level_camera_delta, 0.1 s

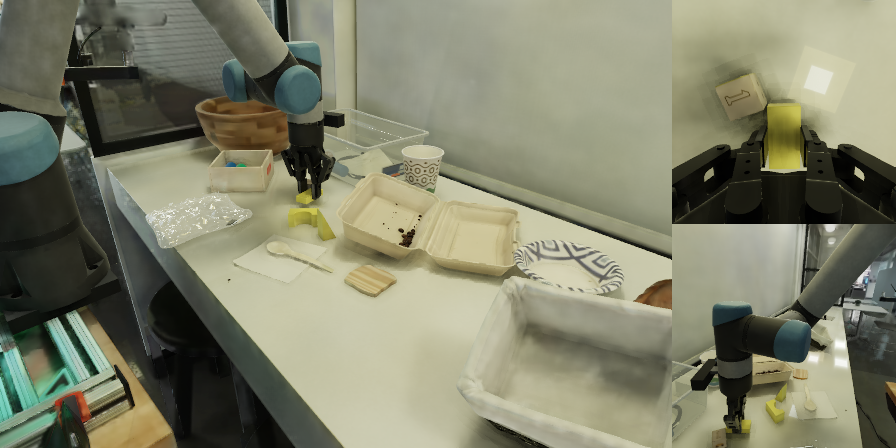R -71 385 931, 0 100 0, 82 0 -58, 27. Camera 417, -1 45 89, 100 3 0

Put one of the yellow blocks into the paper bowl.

R502484496500500500488
